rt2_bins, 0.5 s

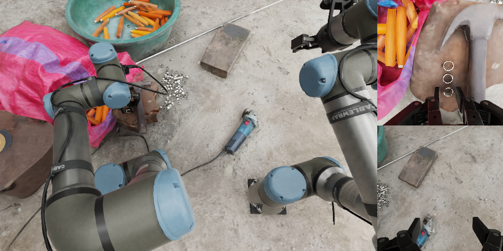R 376 -349 433, 50 1 -87, 0 -100 -1, 88. L 302 280 174, 0 0 -100, 17 -99 0, 30. Camera -176 16 977, 45 1 -89, 2 -100 -1

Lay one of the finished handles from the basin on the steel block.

0 128 128 128 128 128 128 0 200 159 179 130 124 130 163
